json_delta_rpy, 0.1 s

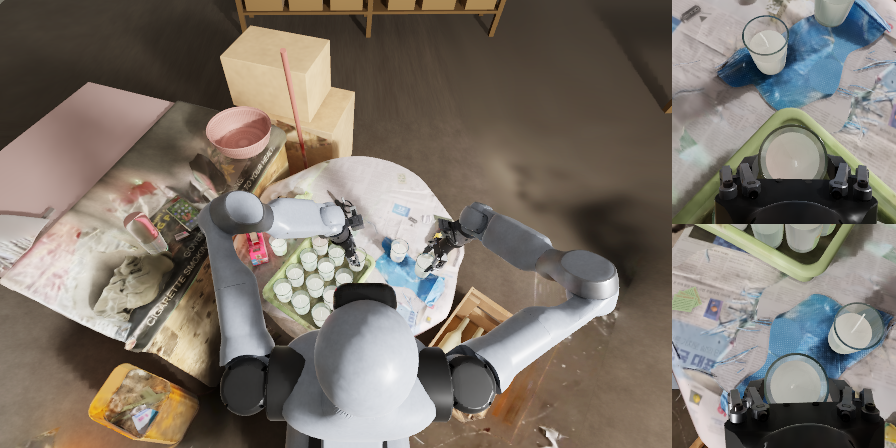R 472 -281 127, 2 35 -94, 100 -3 1, 68. L 499 -36 119, 6 -34 -94, -99 -16 -1, 70. Camera -136 38 1261, 57 0 -82, 0 -100 -1

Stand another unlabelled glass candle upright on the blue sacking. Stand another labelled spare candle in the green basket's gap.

{"right": {"position": {"x": -0.6, "y": -0.1, "z": -10.6}, "rotation": {"roll": 0.0, "pitch": 0.1, "yaw": 0.0}, "grip": 0.62}, "left": {"position": {"x": -0.5, "y": 0.0, "z": -10.4}, "grip": 0.63}}
